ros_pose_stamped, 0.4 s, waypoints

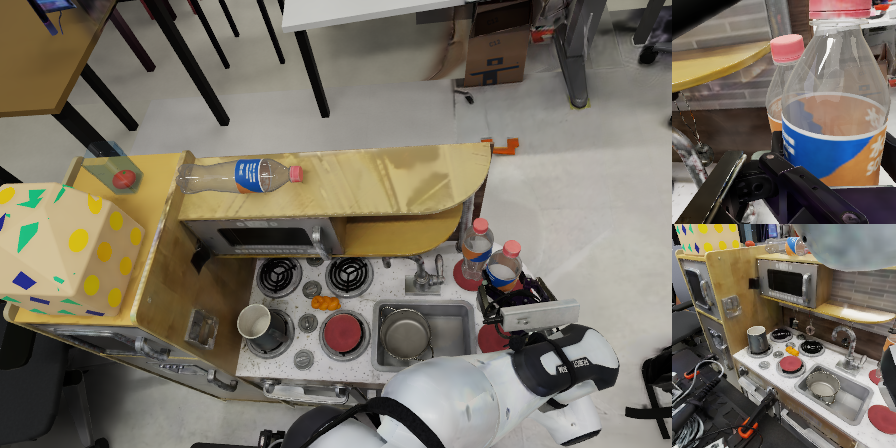R 714 -328 206, 94 27 -23, 24 -96 -15, 65. Camera 308 -202 1141, 47 22 -85, 11 -97 -19
pose: {position: {x: 0.7144, y: -0.3280, z: 0.2065}, orientation: {x: -0.781, y: -0.051, z: -0.607, w: 0.136}}
gripper: {position: 0.0651}

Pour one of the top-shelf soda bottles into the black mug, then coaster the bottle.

pose: {position: {x: 0.7434, y: -0.3797, z: 0.1858}, orientation: {x: -0.751, y: -0.067, z: -0.653, w: 0.070}}
gripper: {position: 0.0255}
